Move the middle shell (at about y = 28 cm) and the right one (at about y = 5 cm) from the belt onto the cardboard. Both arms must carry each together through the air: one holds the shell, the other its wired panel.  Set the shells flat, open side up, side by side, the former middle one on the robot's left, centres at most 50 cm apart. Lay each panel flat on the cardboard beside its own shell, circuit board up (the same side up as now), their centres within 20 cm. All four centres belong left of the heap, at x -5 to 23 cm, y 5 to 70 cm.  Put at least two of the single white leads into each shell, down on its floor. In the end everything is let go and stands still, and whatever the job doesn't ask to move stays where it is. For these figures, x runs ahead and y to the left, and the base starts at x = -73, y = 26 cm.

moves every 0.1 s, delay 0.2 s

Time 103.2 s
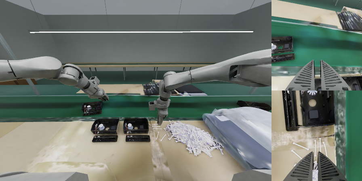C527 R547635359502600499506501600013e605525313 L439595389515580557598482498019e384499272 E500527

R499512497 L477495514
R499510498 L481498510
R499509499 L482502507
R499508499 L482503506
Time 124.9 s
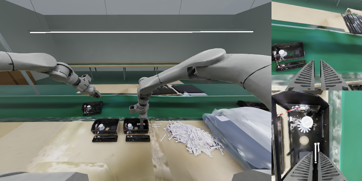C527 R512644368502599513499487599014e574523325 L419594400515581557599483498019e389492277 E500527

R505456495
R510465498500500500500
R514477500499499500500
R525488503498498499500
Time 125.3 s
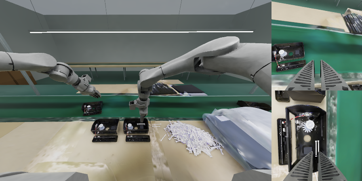C527 R513631365502599512499488599014e577515324 L419594400515581557599483498019e389492277 E500527

R532492505497498500500
R536496505497498500500
R535499506497497500500
R535500505497497501500
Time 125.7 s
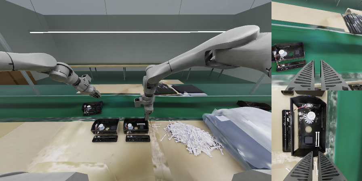C527 R524627366503600508496492600014e584510321 L419594400515581557599483498019e389492277 E500527

R522499504
R521501504498498501500
R529506504497497500500
R534506506497498500500
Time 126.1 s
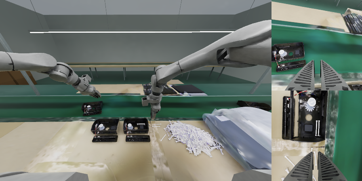C527 R536628367502600505492495600014e593508317 L419594400515581557599483498019e389492277 E500527

R528514505497498500500
R522521504e512519498
R514519501498499500500e509518499
R506520498
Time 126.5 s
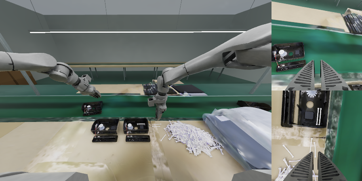C527 R548632369503600501488499599014e598509315 L419594400515581557599483498019e389492277 E500527

R501520499
R501520499
R501517500
R501514500
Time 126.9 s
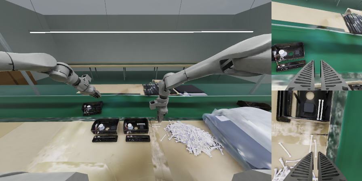C527 R550639369503600499488501599014e599515316 L419594400515581557599483498019e389492277 E500527

R501512500
R501510500
R501508501
R501507501
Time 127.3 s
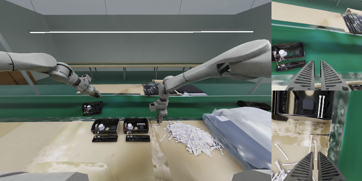C527 R551644369503600499488501599014e599518316 L419594400515581557599483498019e389492277 E500527

R501507501
R501507500
R501507500
R500505500
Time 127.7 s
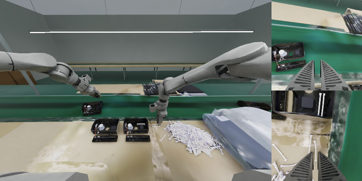C527 R551646369503600499488501599014e599520316 L419594400515581557599483498019e389492277 E500527

R500503501
hold
hold
hold
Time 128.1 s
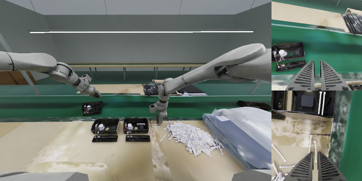C527 R551647369503600499488501599014e599520317 L419594400515581557599483498019e389492277 E500527

R500502500
R500502500
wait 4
R500502500500500500493
R500502500500500500493
hold
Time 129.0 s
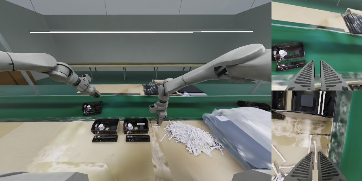C527 R551647369503600499488501599013e599520317 L419594400515581557599483498019e389492277 E500527

hold
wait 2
R500501501500500500496
hold
hold
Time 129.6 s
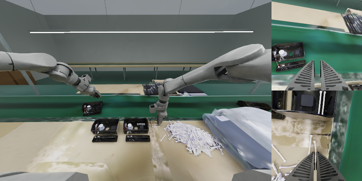C527 R551647369503600499488501599004e598521317 L419594400515581557599483498019e389492277 E500527

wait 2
R500491501
R500480501
R496463500501500500497
R492453501502501500497
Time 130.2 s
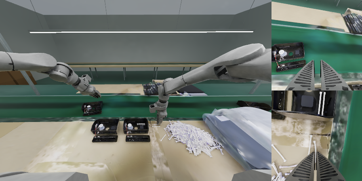C527 R551646369503600499487501599003e598519316 L419594400515581557599483498019e389492277 E500527

R481452502504503501497
R473456502506504501497
R483474502504502500497
R496490501e500500500
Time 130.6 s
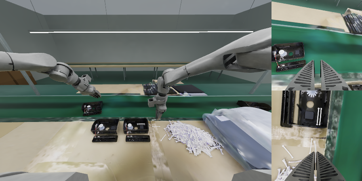C527 R545630369502600503489498599003e599511315 L419594400515581557599483498019e389492277 E500527

R501498500e502504500
R503501497
R502501498
R502500499
